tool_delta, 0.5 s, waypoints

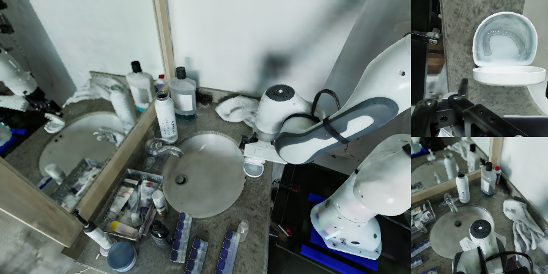R 204 645 496, 2 99 15, -97 -1 25, 87. Camera 700, 0 73 68, 100 0 0

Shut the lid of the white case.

R466503475501518498457
